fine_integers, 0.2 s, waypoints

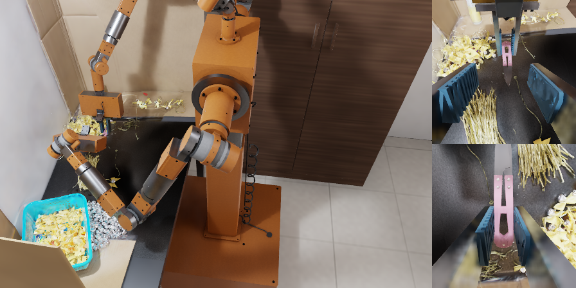R 495 -29 96, -2 25 -97, 100 2 -2, 18. L 501 60 142, 1 -80 -61, -100 -1 -1, 50. Camera -106 989 1196, 10 -67 -74, -99 -14 0
49515,-2883,9613,-20606,-21005,-2427,1811,50133,6031,14173,16756,-16693,8376,5017

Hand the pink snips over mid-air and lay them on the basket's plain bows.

49604,704,14694,-20677,-20900,-2518,1269,50225,6215,14002,16831,-16667,8331,5012
